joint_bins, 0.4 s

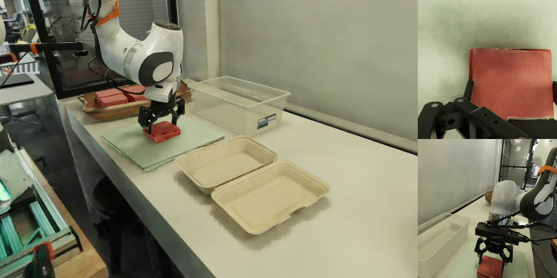R joints -62 38 50 -143 -35 164 111, 454 54 30, 3 34 -94, 100 -8 0, 88. Camera 25 -689 409, 58 68 -45, 75 -66 -5

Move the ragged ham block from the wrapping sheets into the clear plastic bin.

160 109 110 129 119 126 155 255
